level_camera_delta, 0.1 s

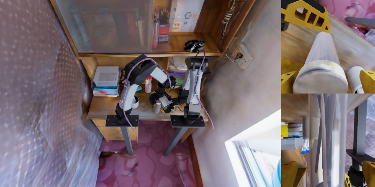R 159 860 538, -94 34 -4, 4 0 -100, 84. L 127 812 534, -5 100 -3, -84 -6 -54, 78. Camera 965, 0 80 60, 100 0 0

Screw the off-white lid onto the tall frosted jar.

R524482507500515499501 L499458501500496500499
